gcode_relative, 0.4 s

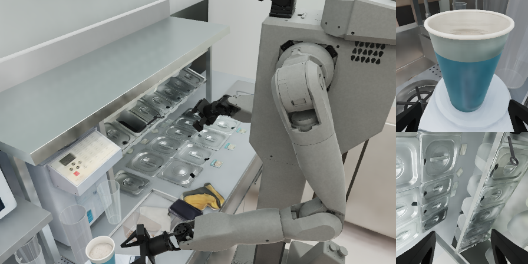R 430 -161 283, 73 -33 -60, 66 13 74, 58. L 431 488 107, 80 54 -26, 55 -83 -1, 89. Camera -34 1020 1061, 30 -77 -56, -93 -36 0

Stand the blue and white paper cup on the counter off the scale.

T1 G91 G1 X0.0 Y0.0 Z0.0 A0.0 B0.0 C0.0 S59.7
T2 G91 G1 X40.6 Y23.2 Z-3.8 A0.0 B-0.3 C-0.1 S89.2
